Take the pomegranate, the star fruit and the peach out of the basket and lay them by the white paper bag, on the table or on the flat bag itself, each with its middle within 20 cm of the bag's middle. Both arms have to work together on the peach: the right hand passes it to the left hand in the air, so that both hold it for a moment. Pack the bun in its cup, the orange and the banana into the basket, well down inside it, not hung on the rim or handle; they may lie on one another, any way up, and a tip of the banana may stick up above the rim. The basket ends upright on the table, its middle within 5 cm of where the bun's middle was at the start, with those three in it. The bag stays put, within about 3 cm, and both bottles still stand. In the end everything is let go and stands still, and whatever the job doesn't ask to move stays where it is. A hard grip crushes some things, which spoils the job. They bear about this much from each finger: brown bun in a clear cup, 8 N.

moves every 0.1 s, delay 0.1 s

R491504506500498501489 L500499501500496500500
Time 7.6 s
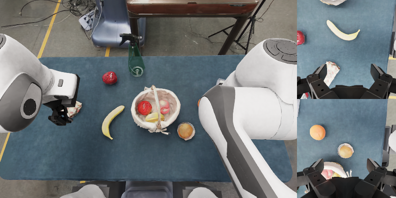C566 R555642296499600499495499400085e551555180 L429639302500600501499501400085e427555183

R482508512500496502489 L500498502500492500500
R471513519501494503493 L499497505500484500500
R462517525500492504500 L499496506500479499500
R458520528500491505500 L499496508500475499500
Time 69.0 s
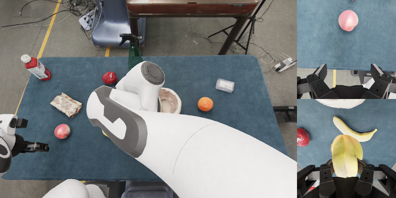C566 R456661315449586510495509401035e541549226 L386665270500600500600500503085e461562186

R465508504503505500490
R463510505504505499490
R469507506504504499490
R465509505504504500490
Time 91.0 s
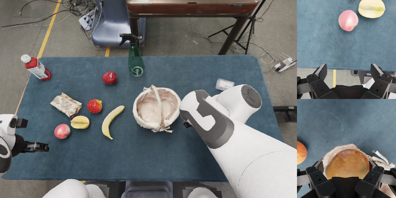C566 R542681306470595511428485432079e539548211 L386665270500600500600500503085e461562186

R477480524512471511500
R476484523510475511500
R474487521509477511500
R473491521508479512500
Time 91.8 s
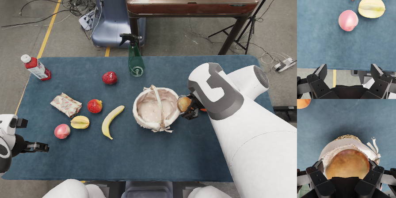C566 R533672316453588508467491406079e537549216 L386665270500600500600500503085e461562186

R471500523507479514500
R471502521507479513500
R472504519506479513500
R472507517506478512500
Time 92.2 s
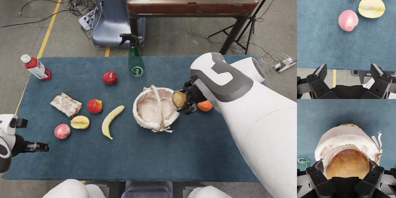C566 R527670321444583504487496401079e543548224 L386665270500600500600500503085e461562186

R471509516507477513500
R476509513505482510500
R476510511505484510500
R477511508505484509500
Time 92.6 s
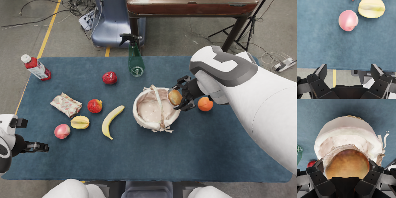C566 R522671324438578498505501400079e550549231 L386665270500600500600500503085e461562186

R477510507504486509500
R479510505503489507500
R480510504502493506500
R481510502502495505500
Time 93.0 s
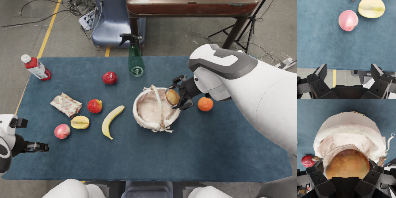C566 R519673325434575493516505401079e554550237 L386665270500600500600500503085e461562186

R481511501502496504500
R482511502502497503500
R484510503502498503500
R486509504502498502500
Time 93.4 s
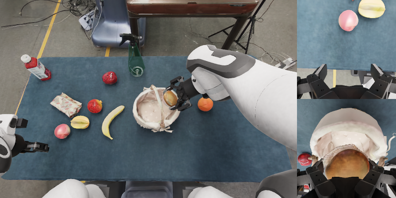C566 R517675324433574491519505402079e555551238 L386665270500600500600500503085e461562186

R488508505503499502500
R489508506503499502500
R489507506503499502500
R489507506503500502500
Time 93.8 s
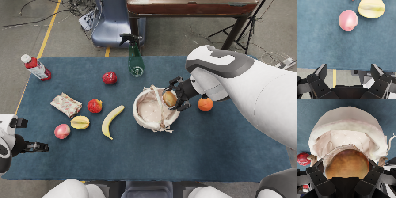C566 R516675324433574491520506402079e555551239 L386665270500600500600500503085e461562186

R490506505
R492504505
R496502503
R499500503
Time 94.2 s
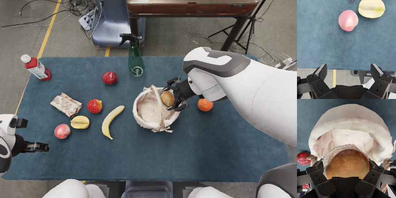C566 R513677325432573492520508402079e556551241 L386665270500600500600500503085e461562186

R500498502
R501498501
R501498500
R501499499
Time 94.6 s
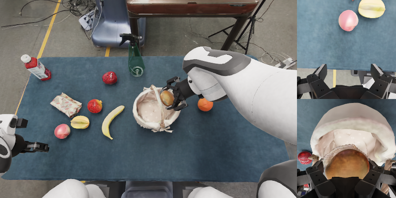C566 R513677325432573493520508402079e556552241 L386665270500600500600500503085e461562186

R501499498
R501499498
R501499498
R501499498
R501499498
R501499498
R501499498
R501499498
R501499498
R501499498
R501500498
R501500498
R501500497
R501500498
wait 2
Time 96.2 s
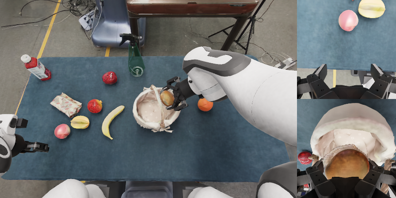C566 R513677325432573493520508402079e556551241 L386665270500600500600500503085e461562186

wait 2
R494507497499500500500
R488514494498501500500
R482521492496504499500
R477527492494506497500
R476530495491509496500
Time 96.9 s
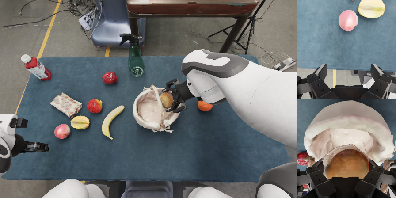C566 R511679323432573492518506402079e556552241 L386665270500600500600500503085e461562186

R477530497490510495500
R480526500490511495500
R483524502490511495500
R484523502489512494500
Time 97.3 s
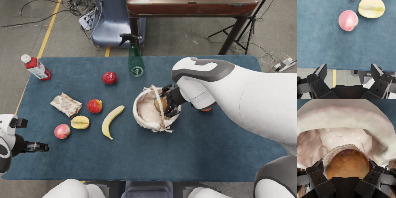C566 R506685320435575491509496400079e556553244 L386665270500600500600500503085e461562186

R484523502488513493500
R484524501486515492500
R484525501485515490500
R488522502489511492500
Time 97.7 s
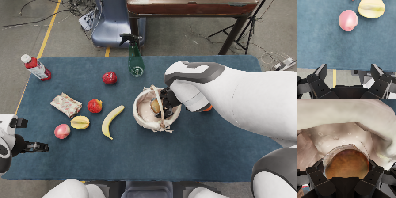C566 R502690319438578490491481402079e556554248 L386665270500600500600500503085e461562186

R490521503489510492500
R492520504490510492500
R492518505490510492500
R491518506491510493500
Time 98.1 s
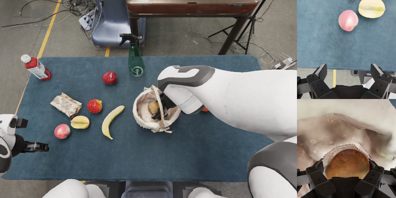C566 R501694317442581488479471407079e555555250 L386665270500600500600500503085e461562186

R490517507491510493500
R491516508492509493500
R491516509493508494500
R491515510494508494500
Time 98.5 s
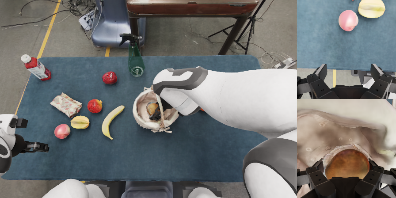C566 R499696317445583486468464412079e555556251 L386665270500600500600500503085e461562186

R492513510496505496500
R494512510498503497500
R495510510500501498506
R495510510500500498506
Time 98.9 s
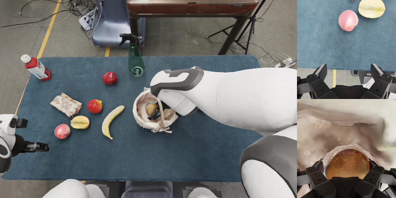C566 R499697317447583486464462415080e554556253 L386665270500600500600500503085e461562186

R495509509
R495509509
R495509508
R496507505
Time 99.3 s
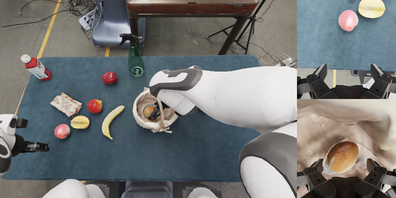C566 R498698318448584486463463415085e554557254 L386665270500600500600500503085e461562186

R498505503
R499502501
hold
hold
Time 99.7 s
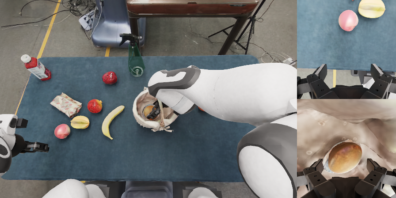C566 R497700319448584486463463415085e555559256 L386665270500600500600500503085e461562186

hold
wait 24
R501498500502497502500
R503496500504495503500
R505492501509490506500
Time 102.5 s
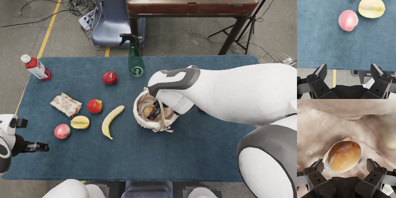C566 R498699319448584486464464414085e555558256 L386665270500600500600500503085e461562186

R507488501512486509500
R508484501514483511500
R508482501515482513500
R508479500515481513500
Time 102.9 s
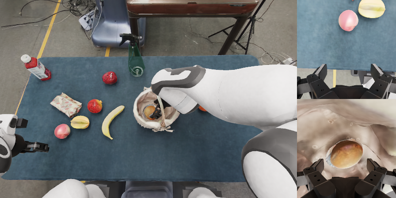C566 R500697321446583489477473407085e556557254 L386665270500600500600500503085e461562186

R508477499515480514500
R508477499515481513500 L507502507499503500469
R507477499514483512500 L515505515498506500469
R507476500513485511500 L525508524497510500473
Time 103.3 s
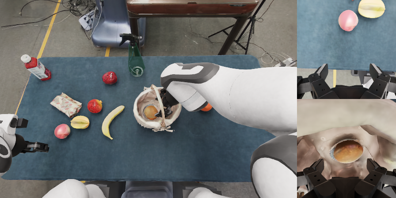C566 R505692322440579491499488401085e557555250 L387666271500600499600500501072e460562186

R507476500513485511500 L532511532496511499482
R509473501512486510500 L537513537496511498492
R512470503512487510500 L538513541497511497500
R515467505510489508500 L538514542497511497500
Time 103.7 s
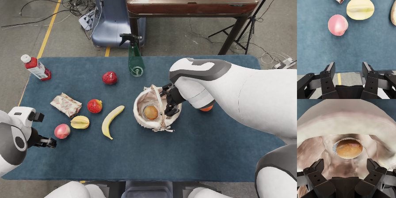C566 R508687323437577492511498401085e557554246 L395668276498600495599502489054e457560186

R518464508508491507500 L538515542496511497500
R524466509505494501500 L538516542496511496500
R531471510504497495500 L539516542496511496500
R538479508502498490500 L540517543496511496500
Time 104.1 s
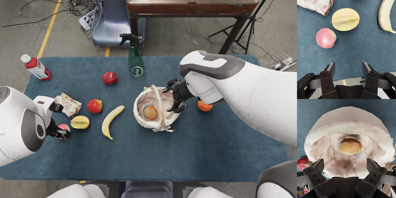C566 R516679325437578494517506402085e555551240 L407671286496599491597501475054e449554194

R541484506501500488500 L541517543496510496500
R543490504500501487500 L542517543496510496500
R544495504499502487500 L542518543495510495500
R545501503499503486500 L542518542495510495500
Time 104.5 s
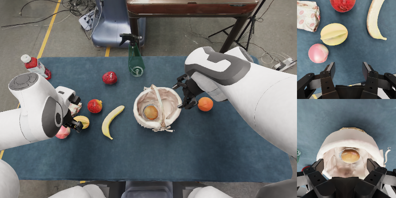C566 R530676327450586496517505402085e553550235 L417674296495599487593500463054e444550205

R546505504500503485500 L542519542495510495500
R546509504501503485500 L541520542495510496500
R546511503501503485500 L540520542495511497500
R546513502500503485500 L539522542495511497500
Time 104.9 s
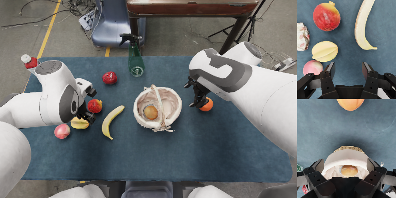C566 R542677328463593498514503401085e553549234 L427677304495598483589497454054e439548216

R546515501500503485500 L540523542495511497500
R545518502500503485500 L539527541495511497500
R542520502500503486500 L538528538495510497500
R529519502500502491500 L530525530496507497500
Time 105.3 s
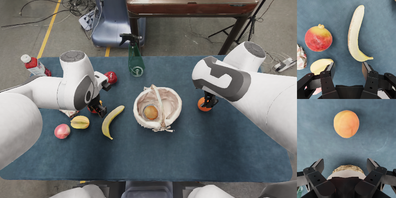C566 R556680329480598499511502401085e554549234 L437681313492598480582495443054e434548230

R522521502500502493500 L526525526496506496500
R518521502500502494500 L521524522497506497500
R516521502500502494500 L519522520497506497500
R514520502499501495500 L518521518498505498500
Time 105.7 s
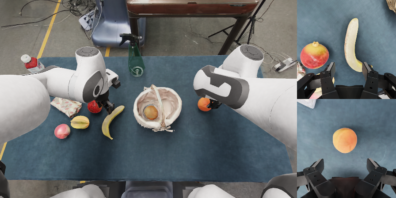C566 R564683329491600500509501400085e556550236 L444686319492597477577492437054e430550242

R511518502499501497500 L516518515498504498500
R508516503499501498500 L514517513498503498500
R506515503500501498500 L512516511498503498500
R505515502 L510516509498502498500
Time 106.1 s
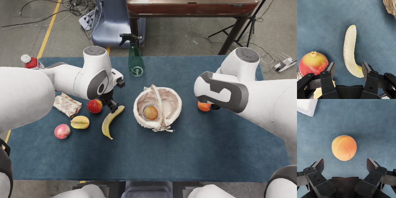C566 R567686329497600500508501400085e558551238 L447690321491597476574490433054e428552248

R505515502500500498500 L510516508498502498500
R505516501 L509517508498503498500
R503515501499500499500 L508515508
R501513501 L507513507
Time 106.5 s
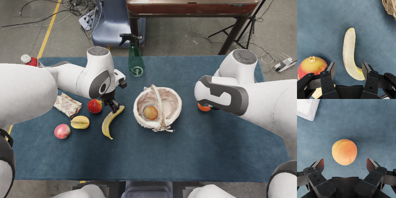C566 R569688329500600501507501400085e559551239 L448692322490596475571489431054e427554251

R499511502 L506510507
R499509502 L505509506
R499508502 L505508506
R499508502 L505508506
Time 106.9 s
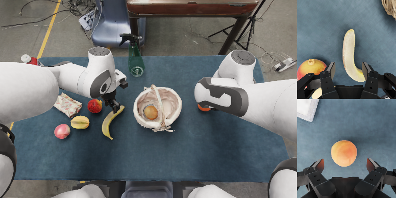C566 R569689329501600501507501400085e560551239 L449693322491596474571488430054e427555253

R499508502 L504507505
R499506502 L503506504
R500503503 L502504503
R500500503 L500501502
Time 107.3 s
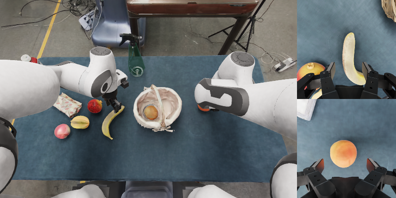C566 R569691329500600500507500400085e561552241 L450695323492596474570487430054e426556255

R500498503
R500498502 L499498500
L499498499
L499498499
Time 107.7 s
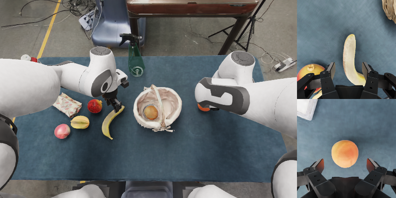C566 R569691330500600501507501400085e562552241 L450695324492596474571487430054e426556256

L499498499
L499498499
L499498499
L499498499
L499498499
L499499499
L499499498
L499500498
L499500498
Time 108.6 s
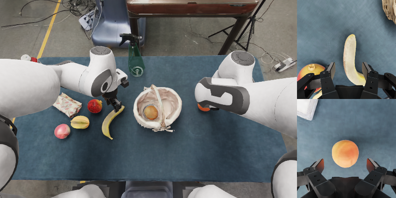C566 R569691330500600500507500400085e562552241 L450695324492596474571487430054e426556255

L499501497
L499501497
L500500497
L500500498
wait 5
R501507501 L499509497
R502515502 L498517494
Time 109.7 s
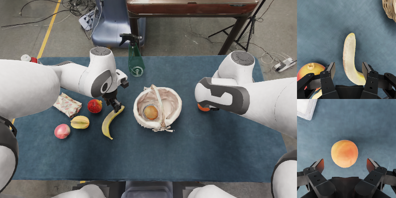C566 R569691330500600500507500400085e562552242 L450695323492596474571487430054e426556255

R501523502 L497525492
R500528503 L497528492
R498527506 L499527495
R497524508502500502500 L500525497
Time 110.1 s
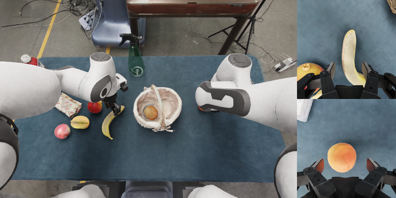C566 R570695328502600498508498400085e564553244 L448700321491596474571488430054e426556256

R497519509503500502500 L501522499
R497516510503500502500 L501519500
R497512510503500502500 L502515501
R497511510503500502500 L502514502
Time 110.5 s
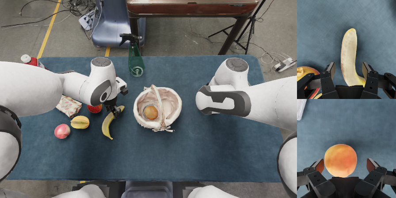C566 R570700328501600497508497400085e567555248 L448705319491596474571488430054e424558259

R497511510503500502500 L502514502
R497512509503500502500 L501515501
R497512509503500502500 L501515501
R497510509503500502500 L502513501
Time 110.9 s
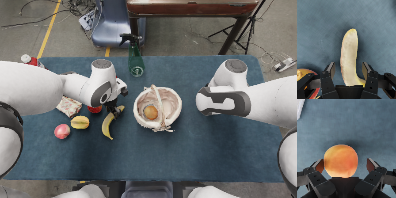C566 R570702328501600498508497400085e568556249 L447707319491596474570488430054e424559260

R498507509503500501500 L502510502
R498505509503500501500 L502508503
R498504509503500501500 L502507503
R498504507502500501460 L502506503500501500460
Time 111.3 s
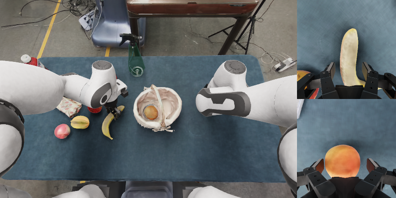C566 R570704329501600499508499400085e569557250 L447708318491596474571488430054e424559261

R499503505501500501460 L502506503500501500460
R499502503501501501460 L502506503500500500460
R500501501500500501460 L502505503500500499460
R499500499500500501460 L501503503500500499469
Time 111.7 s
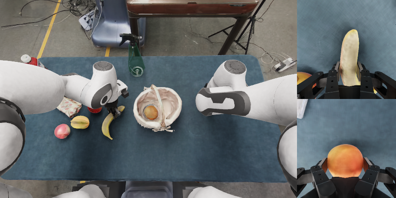C566 R570704331500600500508500400068e570558251 L448709318491596474570488430029e424560262

R499500498500500501460 L501503502500500499472
R499500498500500501460 L501503502500500499473
R499500498500500501460 L501503502500500499473
R499500498 L501503502
